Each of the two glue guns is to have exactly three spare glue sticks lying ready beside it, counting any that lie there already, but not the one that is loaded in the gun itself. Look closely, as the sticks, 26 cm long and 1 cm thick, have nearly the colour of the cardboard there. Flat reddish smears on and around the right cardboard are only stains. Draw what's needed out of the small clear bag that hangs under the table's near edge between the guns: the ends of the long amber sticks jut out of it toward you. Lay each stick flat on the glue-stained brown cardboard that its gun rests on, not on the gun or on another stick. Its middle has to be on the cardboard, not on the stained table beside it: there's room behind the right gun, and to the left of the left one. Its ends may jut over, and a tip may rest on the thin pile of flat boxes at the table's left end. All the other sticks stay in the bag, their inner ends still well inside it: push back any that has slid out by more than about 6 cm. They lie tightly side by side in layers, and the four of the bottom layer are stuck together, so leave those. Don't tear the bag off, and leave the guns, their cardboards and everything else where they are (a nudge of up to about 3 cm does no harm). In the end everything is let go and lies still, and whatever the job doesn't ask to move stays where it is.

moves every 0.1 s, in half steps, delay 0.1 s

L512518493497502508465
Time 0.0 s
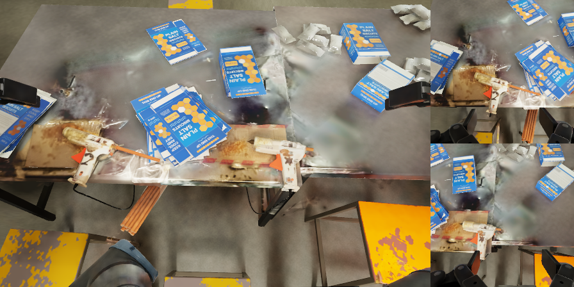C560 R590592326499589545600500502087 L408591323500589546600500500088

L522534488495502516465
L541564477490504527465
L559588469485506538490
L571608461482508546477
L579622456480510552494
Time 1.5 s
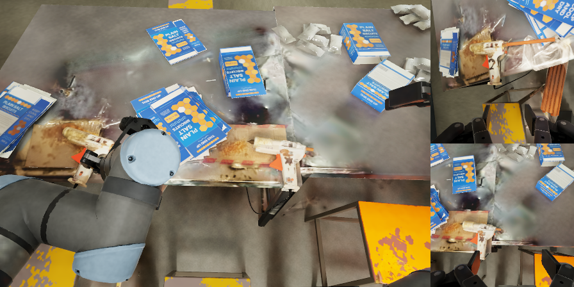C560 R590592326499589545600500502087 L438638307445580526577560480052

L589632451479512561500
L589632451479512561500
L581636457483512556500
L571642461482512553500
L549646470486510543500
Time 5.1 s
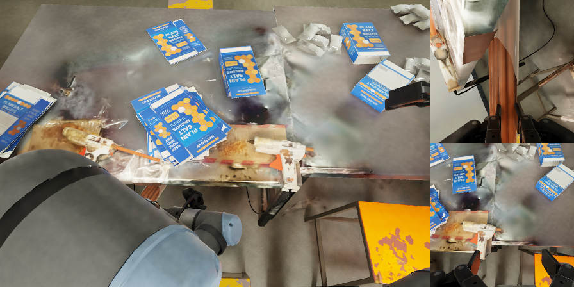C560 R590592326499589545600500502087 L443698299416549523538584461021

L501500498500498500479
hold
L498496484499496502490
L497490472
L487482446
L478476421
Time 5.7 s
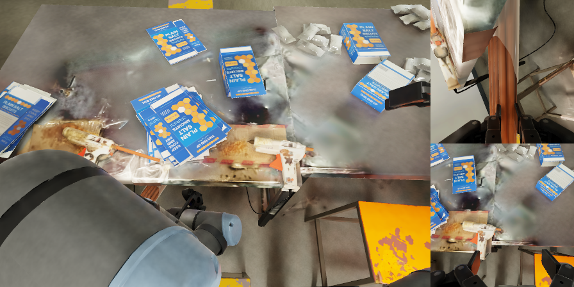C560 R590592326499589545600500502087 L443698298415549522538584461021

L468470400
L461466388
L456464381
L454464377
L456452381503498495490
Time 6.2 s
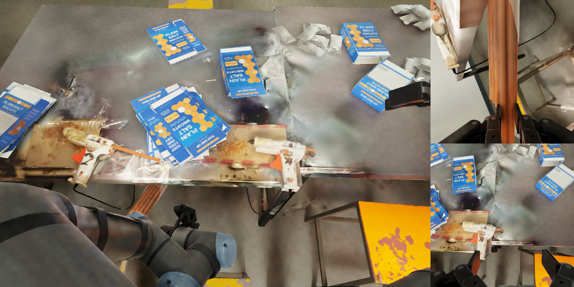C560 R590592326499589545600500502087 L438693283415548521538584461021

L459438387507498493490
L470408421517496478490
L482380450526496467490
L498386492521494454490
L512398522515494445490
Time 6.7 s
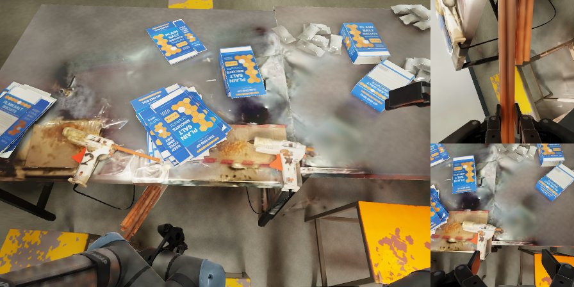C560 R590592326499589545600500502087 L433682269419554523545583467021

L522428550502494439490
L530454567491496437490
L537470582485496435490
L540480588481498435490
L539484595479498434490
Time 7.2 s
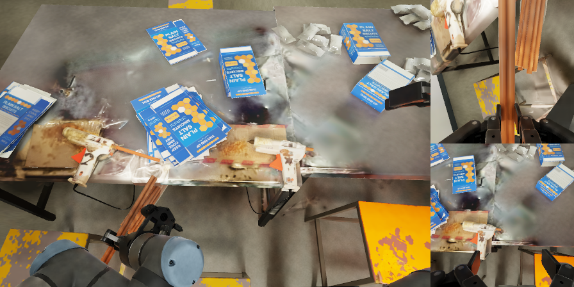C560 R590592326499589545600500502087 L436672276438576519570564468021

L536484598479498434490
L498486609482494436490
L464488617483490439490
L413490618490486450490
L375492614493482460490
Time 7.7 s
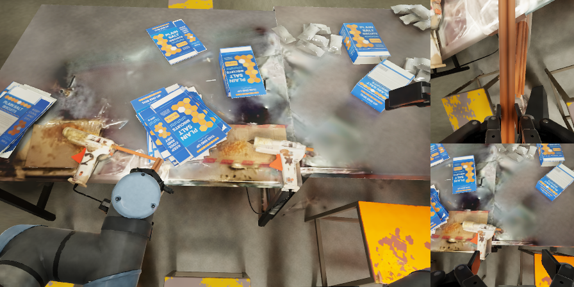C560 R590592326499589545600500502087 L439671290467594507588533465021

L346494607498480470490
L329496601499478476490
L322498596501478479490
L319498594500478481490
L317500593501478484490
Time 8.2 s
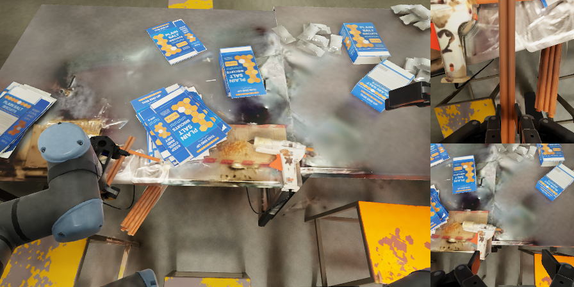C560 R590592326499589545600500502087 L417671307483598502595517474021

L314500594501478484490
L314500594501478484490
L314500594501478484490
L314500594499478483490
L315500592499478483490
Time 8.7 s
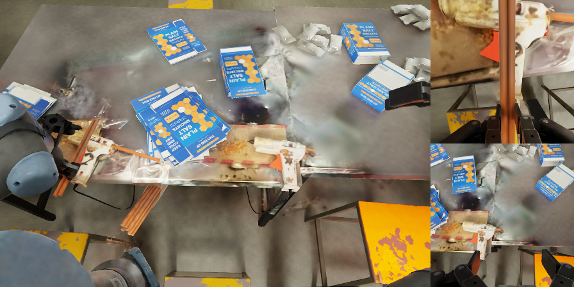C560 R590592326499589545600500502087 L390671321491600501599509485021

L328516588500480486490
L339530586500482486490
L371550573499486490490
L400564561500490493490
L435552544501494496490
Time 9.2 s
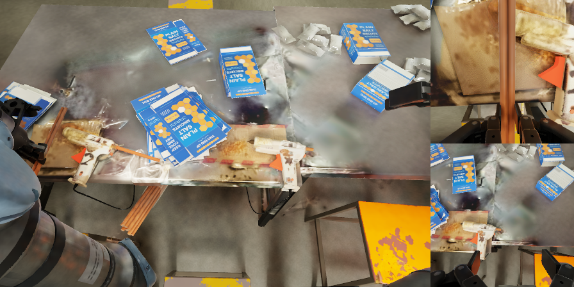C560 R590592326499589545600500502087 L365674334499600500600501495021

L461536527
L480520516
L490508508
L494502506
L498500503
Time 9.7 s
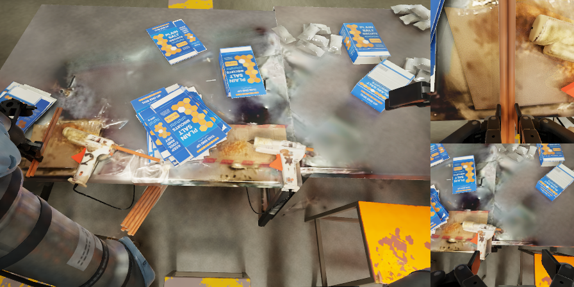C560 R590592326499589545600500502087 L359680338501600500600499497021

hold
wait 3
L500516500
L500534500
L500544500
L501550498
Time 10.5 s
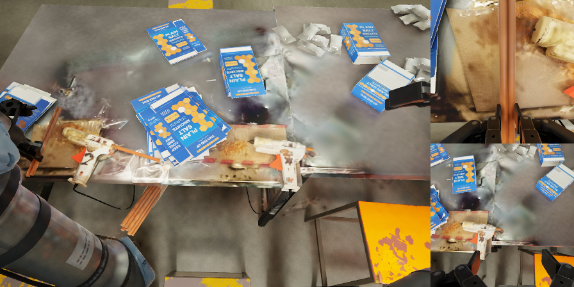C560 R590592326499589545600500502087 L358681339500600500600500497021

L501544498
L502540497
L502530497
L502522497
L501514498500500500514
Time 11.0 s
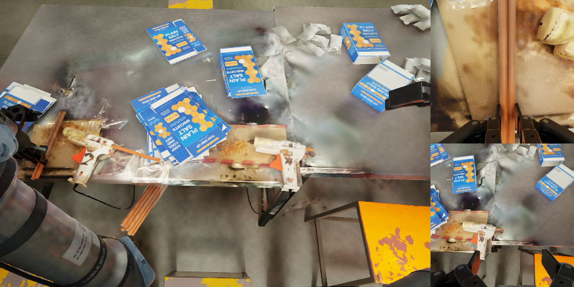C560 R590592326499589545600500502087 L358687338500600500600500497021

L501508498500500500509
L501506498500500500509
L501504498500500500509
L501502498498500499508
L501502498
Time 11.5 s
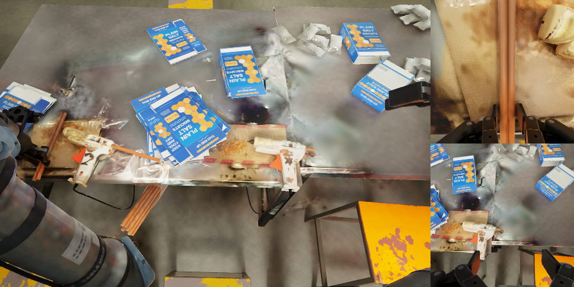C560 R590592326499589545600500502087 L358688338500600500600500497031

hold
hold
hold
hold
hold
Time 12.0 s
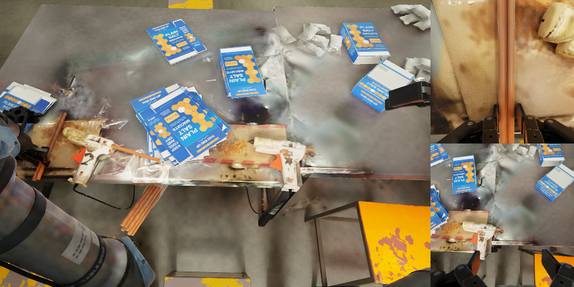C560 R590592326499589545600500502087 L358689338501600500600499497030

L500476500
L502454501
L504412501
L506378499
L535366487499504502533
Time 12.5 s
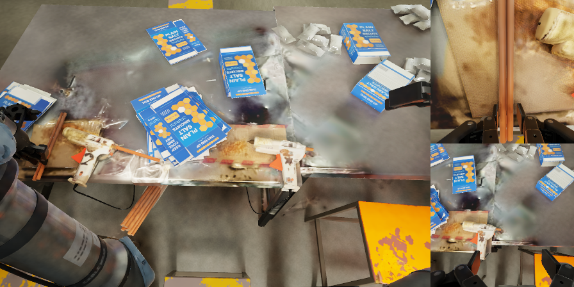C560 R590592326499589545600500502087 L358684338501600499600499497030

L561364476496508502533
L600396460492512505533
L628430450491516503533
L649464440488518504520
L661490436486520503500
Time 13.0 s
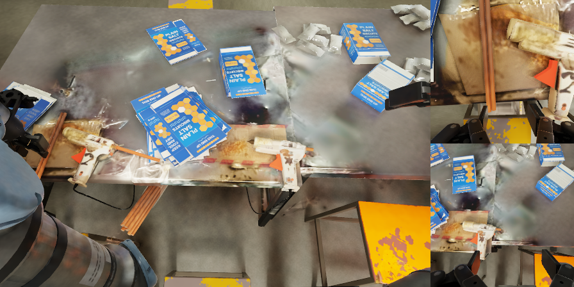C560 R590592326499589545600500502087 L369667334500600497600500493061

L666502432486520503500
L669510431486520503500
L670514430486520503500
L670516430486520503500
L670516430485522505500
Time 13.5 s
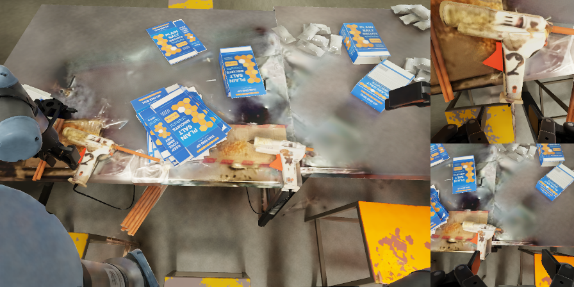C560 R590592326499589545600500502087 L394667325498599489598501482063

L669516429485522505500
L669516429485522505500
L669516429486520503500
L663528430486520503500
L656538430486518503500
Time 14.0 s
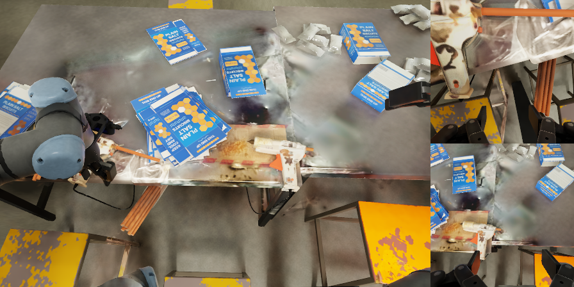C560 R590592326499589545600500502087 L419669315494598482596501472063

L630566437489516502500
L605590442492514502500
L570602455494510501500
L542606465497506501500
L524580478
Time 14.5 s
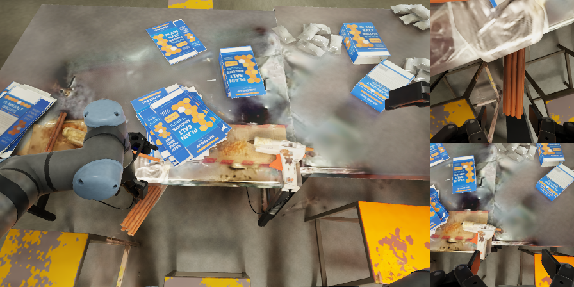C560 R590592326499589545600500502087 L438679306491597477593500464063

L512554486
L505530492
L503516495
L502508497
L502504497
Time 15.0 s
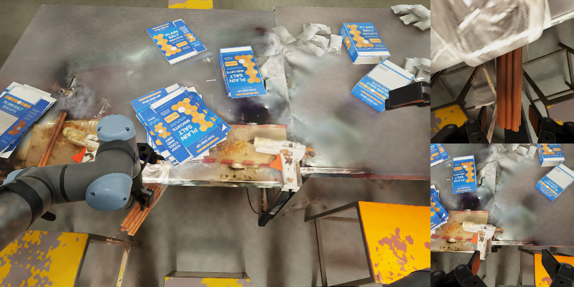C560 R590592326499589545600500502087 L440687304491597477593500463063

hold
hold
hold
hold
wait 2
L499514497500500500476
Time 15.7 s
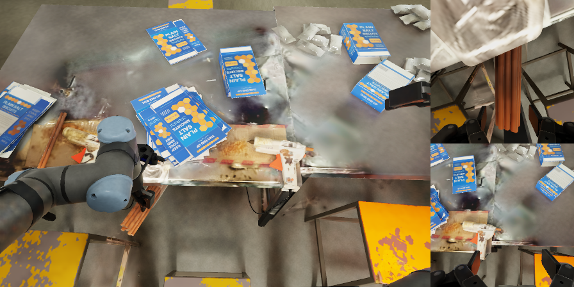C560 R590592326499589545600500502087 L440688303491597477593500463063

L500532493503500499476
L499540490503500499476
L499546490
L498542492503502499489
L498538492
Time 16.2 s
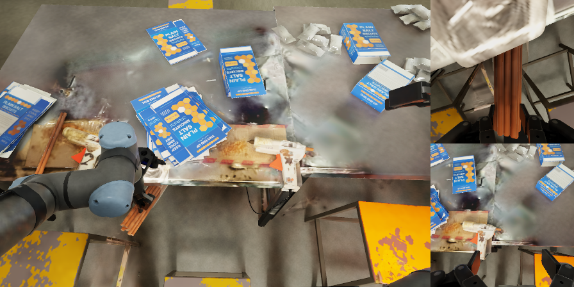C560 R590592326499589545600500502087 L440692302491597478593500463039

L497534491
L495532492
L497524493
L498518496
L498512496498500499461
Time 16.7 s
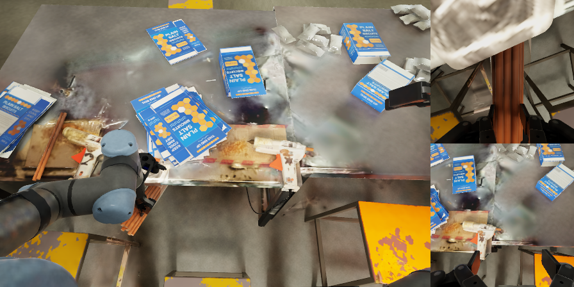C560 R590592326499589545600500502087 L440696301491597479593500462039

L498508499498500499461
L498504499498500499461
hold
L499502497500500500468
L499502497500500500468
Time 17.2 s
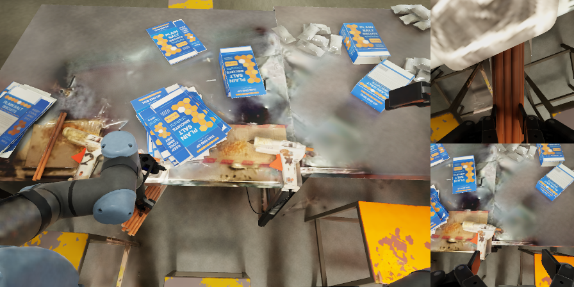C560 R590592326499589545600500502087 L440697301491597479593500462032

L499502497500500500468
hold
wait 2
L495494485497500501490
L490486472494500501490
L480478444494500501490
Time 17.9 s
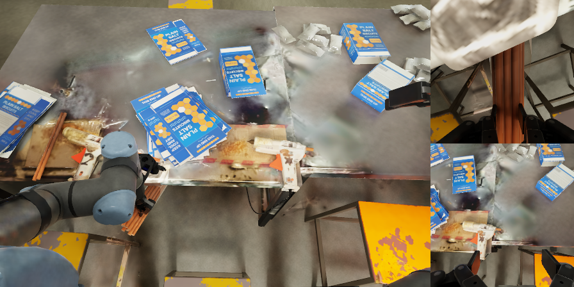C560 R590592326499589545600500502087 L439697301491597479593500462032

L467472419
L459468399
L453466386
L450466376
L447466372
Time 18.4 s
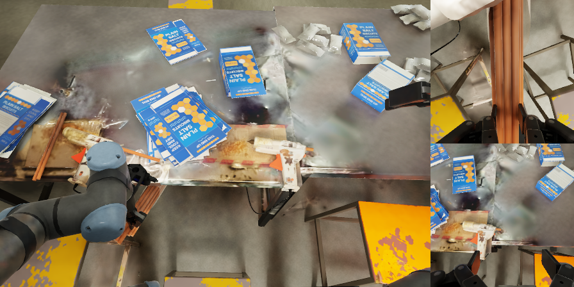C560 R590592326499589545600500502087 L435693289491597477593500462032

L452446383506500499490
L458428393512500496490
L480390432525502490490
L499360466536504485490
L543372521533516486490
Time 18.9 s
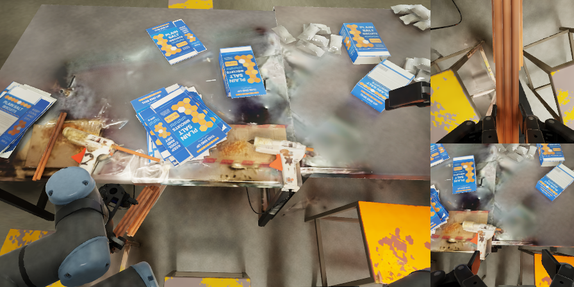C560 R590592326499589545600500502087 L428683273493598482593499462032

L579392566528528487490
L611426601520538492490
L632454623512544493490
L644472637506548494490
L653484643502550497490
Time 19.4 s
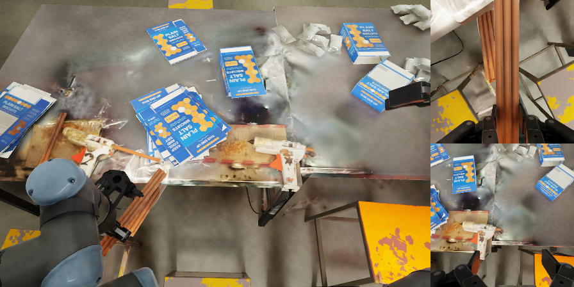C560 R590592326499589545600500502087 L439668282498600496586500449032

L656492645502550497490
L658496646501550498490
L658496646501550498490
L657498648501552498490
L657496648501552498490
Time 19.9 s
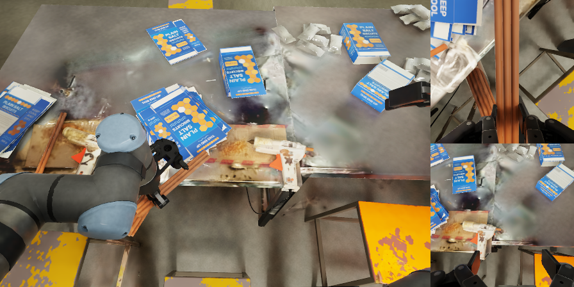C560 R590592326499589545600500502087 L461666304498600497570499428032

L657496648501552498490
L657496648501552498490
L657496648501552498490
L655496647501552498490
L655496647501552498490
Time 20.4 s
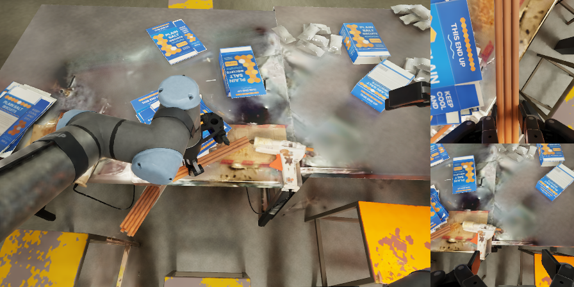C560 R590592326499589545600500502087 L484665327499600498548499412032

L656496645501552498490
L655496647501552498490
L653496646501552498490
L653496646501552498490
L648510640501548498490
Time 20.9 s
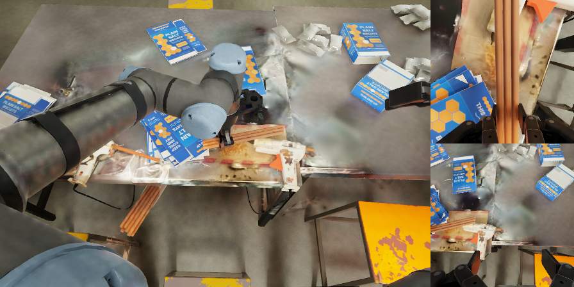C560 R590592326499589545600500502087 L507664349499600499523499403032

L644522635501546498490
L624552614501538498490
L606576598501530498490
L579592573500520500490
L558598554500512500490
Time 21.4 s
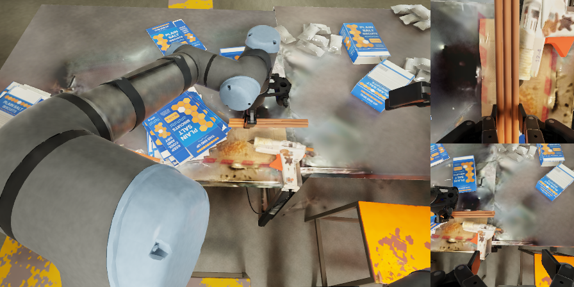C560 R590592326499589545600500502087 L527669368500600499501499400032

L537576534500506500490
L521552519
L512530510
L507516504
L503508502
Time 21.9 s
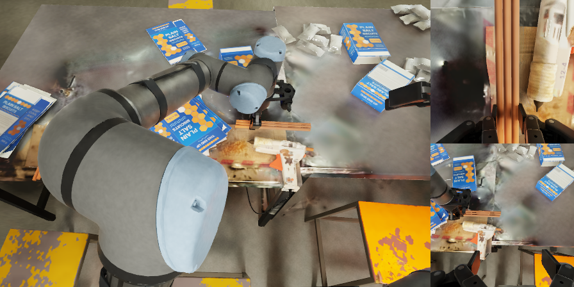C560 R590592326499589545600500502087 L533679373500600499497499400032

L502504501
hold
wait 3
L500516500
L500534500
L500544500
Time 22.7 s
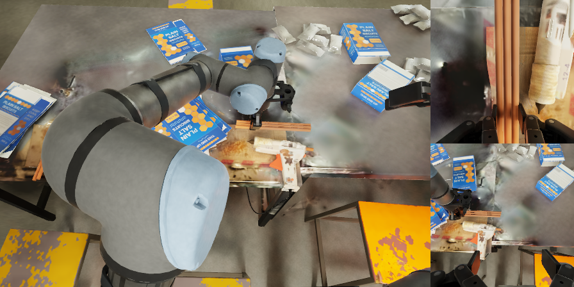C560 R590592326499589545600500502087 L533680373500600500497500400032

L498550499
L498544499
L498538499
L498528499
L498520499
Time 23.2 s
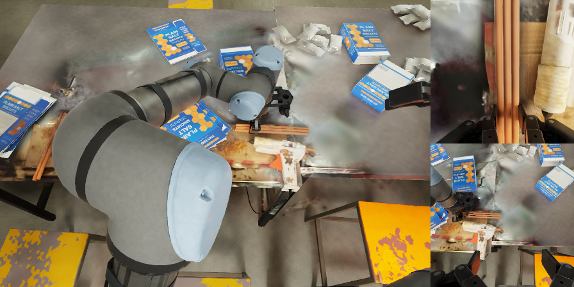C560 R590592326499589545600500502087 L533687374500600500497500400032

L499514497500500500514
L499508497500500500510
L499506497500500500510
L499502497500500500510
L499502497500500500509
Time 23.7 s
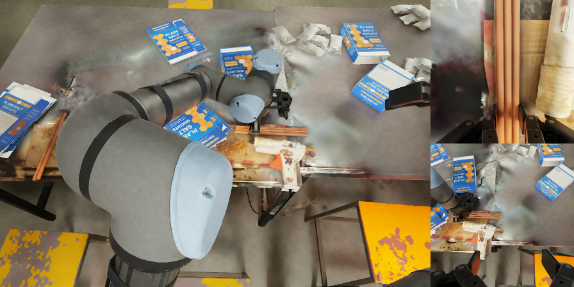C560 R590592326499589545600500502087 L533689374500600500497500400038

hold
hold
hold
hold
hold
L499496502
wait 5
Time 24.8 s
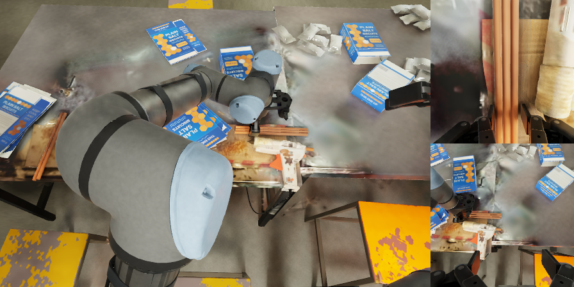C560 R590592326499589545600500502087 L533689373500600500497500400041

L500476500
L500452500
L497412498
L494378498497498501500
L465366480492490497500
L439364462486480496500
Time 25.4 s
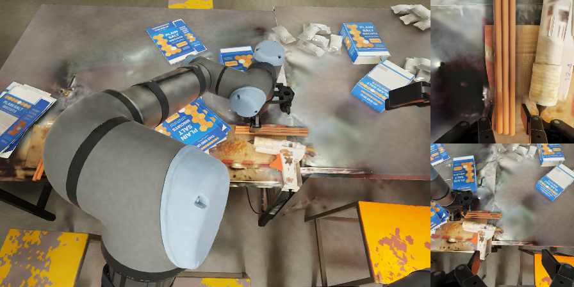C560 R590592326499589545600500502087 L533680373500600499497499400041

L404398439478470493500
L380432421472460491500
L361468409468456491500
L352490401466452490500
L347502398464450489500
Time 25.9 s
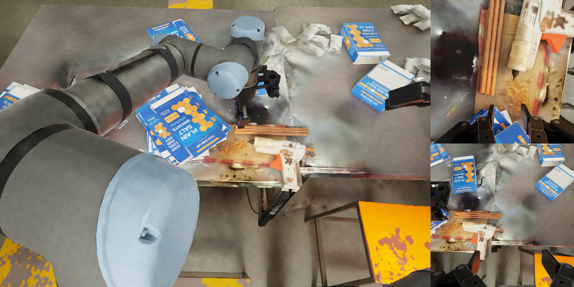C560 R590592326499589545600500502087 L518665364504599489513488402041

L345508396464450489500
L344510395464450489500
L344510395464450489500
L344510395463448490500
L344510395463448490500
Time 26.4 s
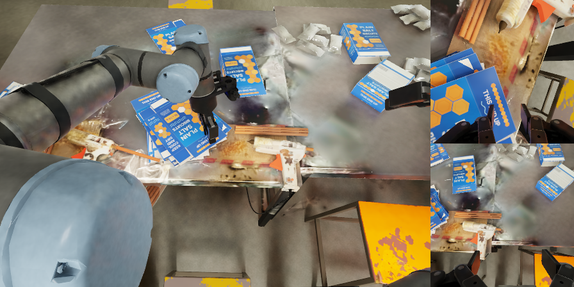C560 R590592326499589545600500502087 L494666349515595473536469412041

L344510395462448489500
L345510396463448488500
L345510396463450488500
L345512396464450489500
L345512396464450489500
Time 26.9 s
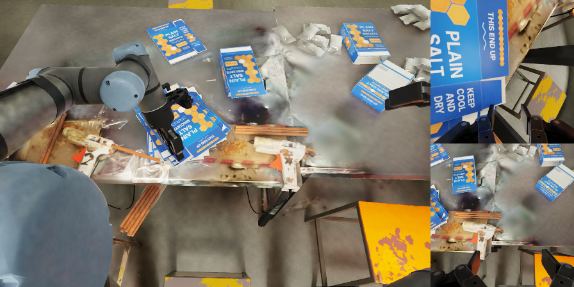C560 R590592326499589545600500502087 L470667334529587461555451432041

L345510396464450489500
L345510396464450489500
L347510398464450489500
L347512398464450489500
L347514398464450489500
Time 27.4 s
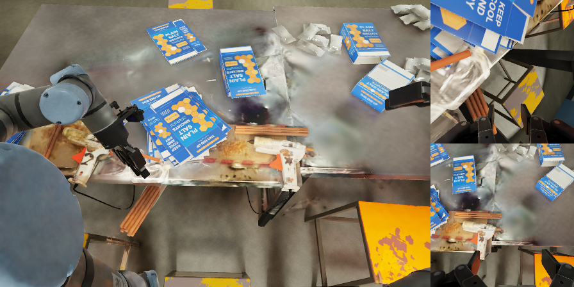C560 R590592326499589545600500502087 L447669319545577456566438459041

L365536400467452488500
L382558403469456489500
L422586415475466491500
L456610428481476492500
L485614447489486495500
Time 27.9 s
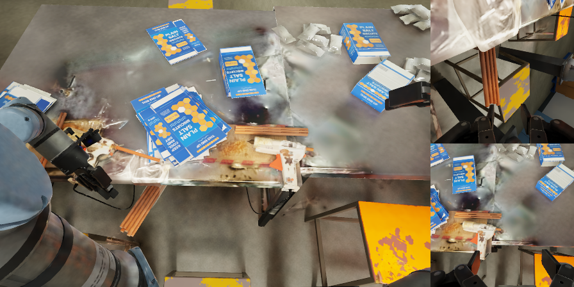C560 R590592326499589545600500502087 L427675305560567456569429486041

L505612460492492497500
L510584473
L511556483
L507532490
L503516495
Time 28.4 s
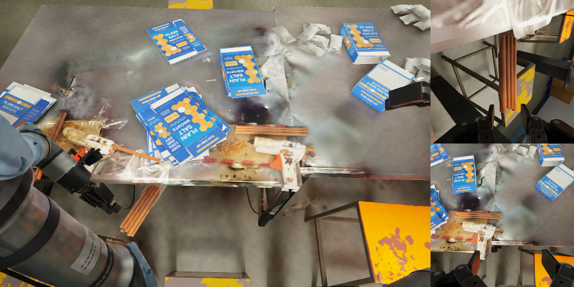C560 R590592326499589545600500502087 L427689299563565457569428492041

L502510497
L501504498
hold
hold
hold
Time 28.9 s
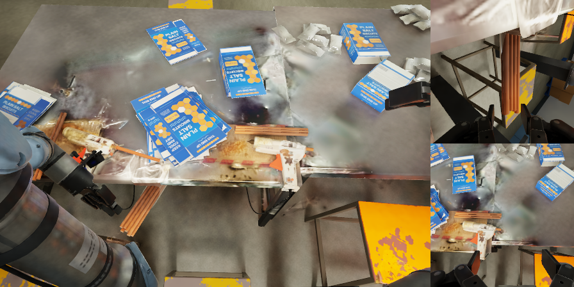C560 R590592326499589545600500502087 L427691298563564457569428493041

hold
L509508494503498499475
L520520487504496501475
L524526485504496501475
L527526484504496501490
L524524485503496499488
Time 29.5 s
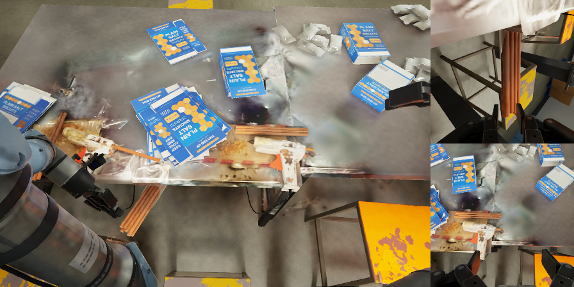C560 R590592326499589545600500502087 L429692297563565458569428493023

L520522487
L519520489
L519518489
L515514491
L512512493
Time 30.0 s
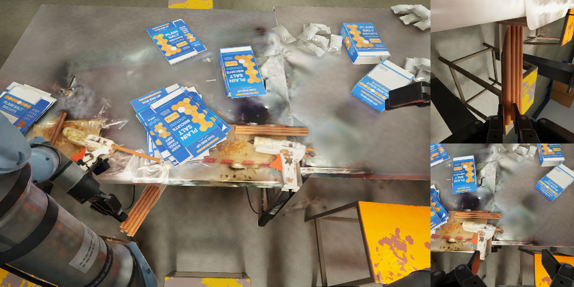C560 R590592326499589545600500502087 L432696295564565459569428493016

L508508495500500500483
L506504499500500500483
L503502499500500500483
hold
L502502501500500500489
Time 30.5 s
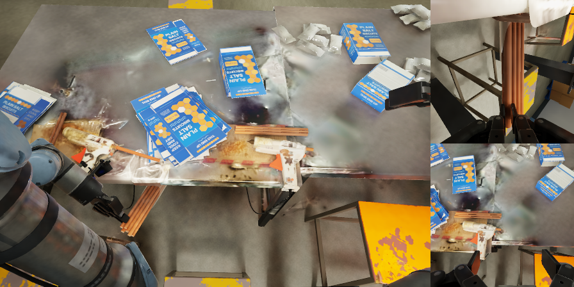C560 R590592326499589545600500502087 L433697294564565459569428493011

L502500501502500501489
L502500501502500501489
hold
hold
hold
L490494489498502499490
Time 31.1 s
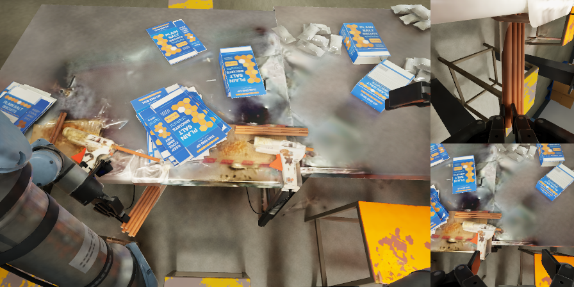C560 R590592326499589545600500502087 L433697294564565459569428493011

L484488477496504499490
L474480449
L466476425
L458470403
L454468388
